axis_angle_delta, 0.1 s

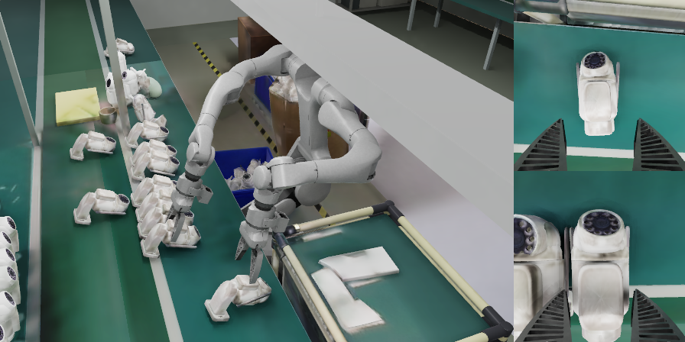R 370 133 88, 41 0 -91, 1 100 0, 92. L 199 490 170, 26 3 -97, -8 100 1, 101. Base. Camera 531 1497 1268, -28 -77 -56, -94 35 0

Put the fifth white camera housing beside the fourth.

right position: -0.6 0.0 0.1; rotation: -0.65 0.48 0.59 0.5; gripper: 9.3
left position: 0.1 -0.1 -0.4; rotation: -0.64 -0.38 0.67 0.4; gripper: 10.0
base: 0.0 0.0 0.0
